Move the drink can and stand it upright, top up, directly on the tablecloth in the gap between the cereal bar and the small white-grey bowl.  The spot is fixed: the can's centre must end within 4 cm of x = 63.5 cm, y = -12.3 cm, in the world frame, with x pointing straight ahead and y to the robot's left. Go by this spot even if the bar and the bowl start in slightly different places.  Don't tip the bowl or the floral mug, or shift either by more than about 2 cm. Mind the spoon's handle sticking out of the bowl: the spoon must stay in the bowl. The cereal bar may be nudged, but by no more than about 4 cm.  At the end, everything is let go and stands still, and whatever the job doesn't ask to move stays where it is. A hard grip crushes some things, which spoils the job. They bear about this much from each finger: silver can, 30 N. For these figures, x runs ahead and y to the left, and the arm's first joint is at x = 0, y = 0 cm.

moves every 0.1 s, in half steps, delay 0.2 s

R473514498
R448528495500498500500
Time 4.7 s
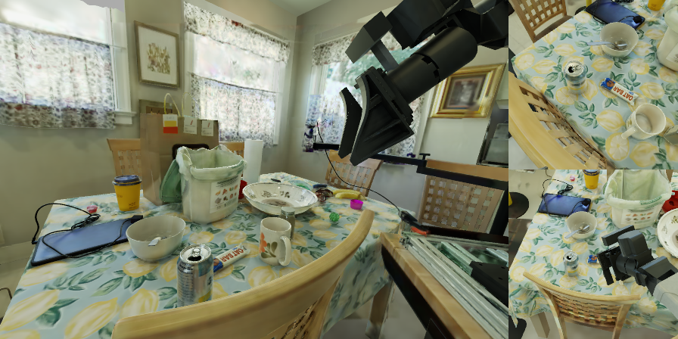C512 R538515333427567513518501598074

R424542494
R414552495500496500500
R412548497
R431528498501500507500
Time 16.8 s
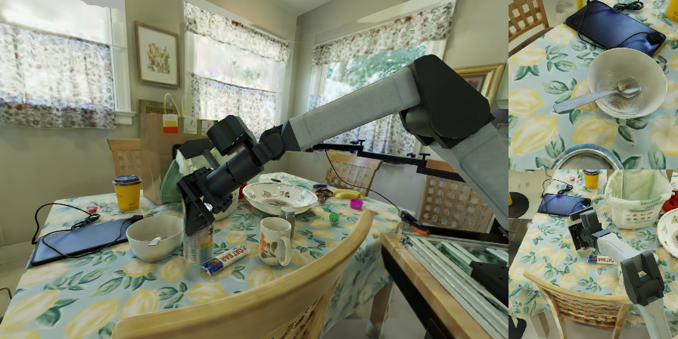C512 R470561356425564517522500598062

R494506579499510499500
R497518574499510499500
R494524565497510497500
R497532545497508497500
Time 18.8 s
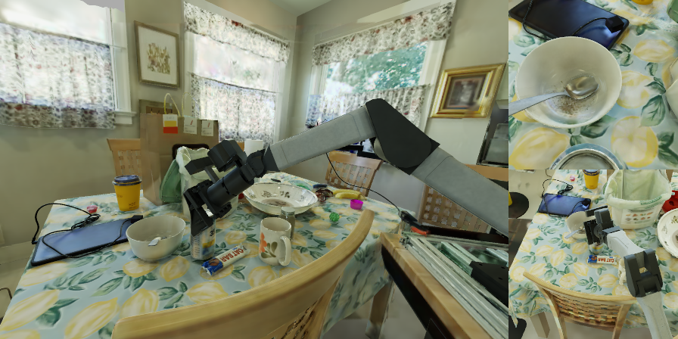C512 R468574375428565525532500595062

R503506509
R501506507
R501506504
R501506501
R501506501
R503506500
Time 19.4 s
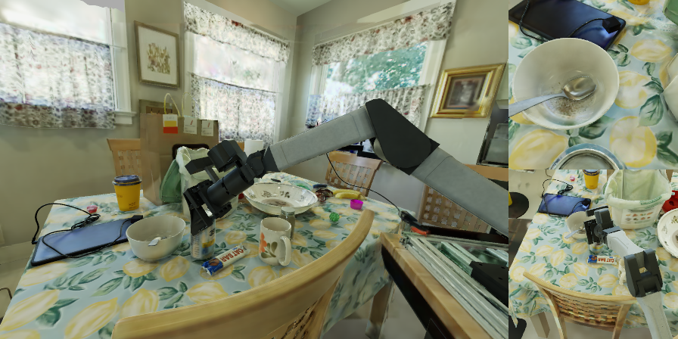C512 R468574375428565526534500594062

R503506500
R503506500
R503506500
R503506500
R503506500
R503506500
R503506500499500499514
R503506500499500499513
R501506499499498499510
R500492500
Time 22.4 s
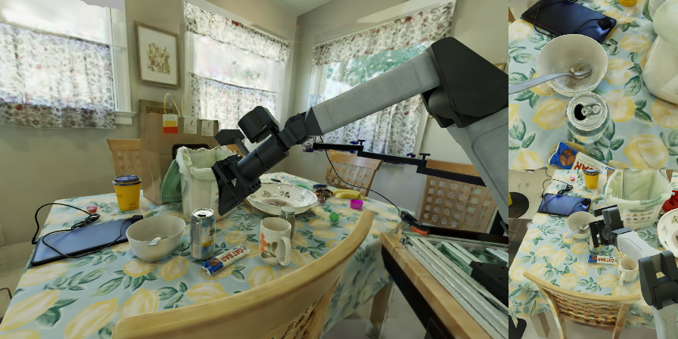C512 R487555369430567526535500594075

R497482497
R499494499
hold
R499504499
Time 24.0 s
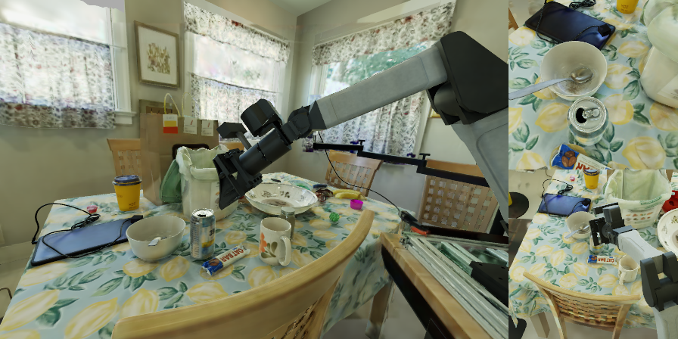C512 R487551369429565526535500594075

done
